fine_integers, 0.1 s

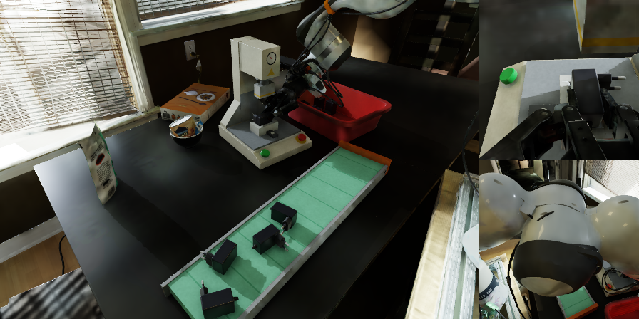R 640 -219 103, 29 80 -52, 94 -35 -2, 28. Camera 191 502 535, 51 -63 -59, -80 -60 -4
64010,-21890,10271,-19205,-13184,-10607,2790

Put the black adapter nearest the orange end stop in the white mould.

64379,-21883,9781,-19221,-13432,-10613,0
